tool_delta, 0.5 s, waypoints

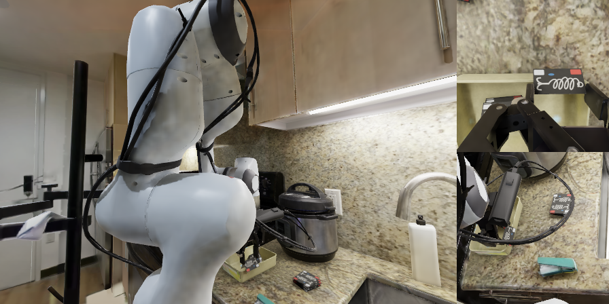R 61 330 654, 1 100 1, -82 1 -57, 56. Camera 404, 0 -6 100, 100 4 0

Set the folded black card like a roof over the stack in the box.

R477467469498495494490
